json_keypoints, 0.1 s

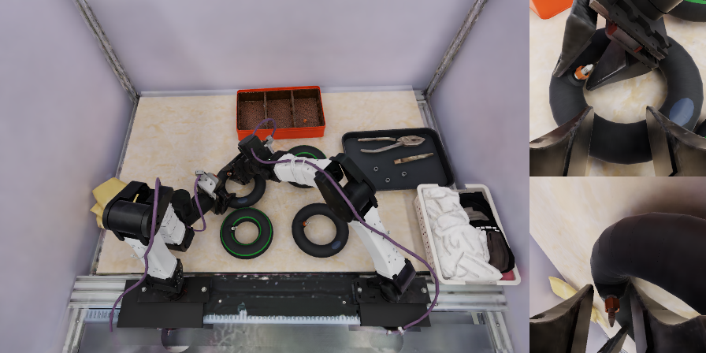R 378 169 38, 42 56 -71, -50 -51 -70, 35. L 303 173 53, 76 -62 -21, -64 -77 -2, 50. Camera -160 10 979, 48 4 -88, 1 -100 -4
{"right": {"points": [326.7, 102.0, 124.2, 391.2, 182.9, 57.6, 363.8, 154.7, 19.3]}, "left": {"points": [212.2, 246.8, 78.2, 280.8, 145.6, 52.1, 325.3, 199.7, 53.2]}}

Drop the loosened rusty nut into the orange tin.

{"right": {"points": [324.4, 94.9, 130.1, 388.2, 176.0, 63.4, 360.0, 149.9, 26.1]}, "left": {"points": [199.7, 248.5, 63.6, 265.1, 147.9, 28.9, 309.3, 201.7, 26.1]}}
